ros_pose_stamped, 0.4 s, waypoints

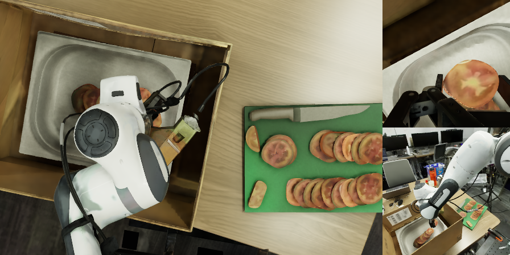R 520 219 141, -5 -9 -99, -86 51 0, 68. Camera 670 83 1256, -13 4 -99, 15 -99 -6
pose: {position: {x: 0.5204, y: 0.2193, z: 0.1408}, orientation: {x: 0.495, y: -0.867, z: 0.027, w: 0.046}}
gripper: {position: 0.0676}

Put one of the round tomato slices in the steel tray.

pose: {position: {x: 0.5304, y: 0.2374, z: 0.0517}, orientation: {x: 0.520, y: -0.853, z: 0.020, w: 0.035}}
gripper: {position: 0.0681}
